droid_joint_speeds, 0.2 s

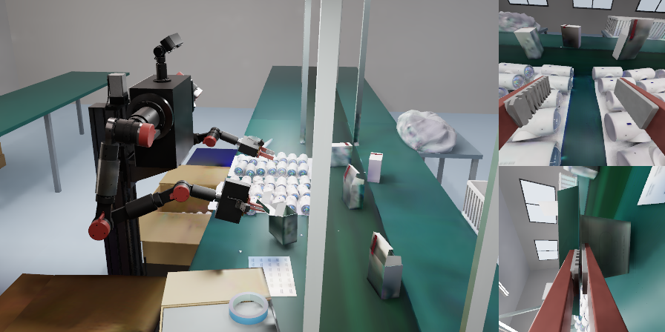R joints 82 -79 -100 -121 0 38 93, 411 -247 154, 94 15 -29, -27 -15 -95, 2. L joints -51 -90 105 -141 27 35 -20, 396 408 131, 93 1 -36, 2 -100 2, 70. Camera 530 -1771 871, -10 93 -34, 99 11 0

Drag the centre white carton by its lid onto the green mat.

[-0.04, 0.00, -0.03, 0.17, -0.06, -0.21, 0.05, 0.99, 0.00, 0.00, 0.00, 0.00, 0.00, 0.00, 0.00, 0.00]
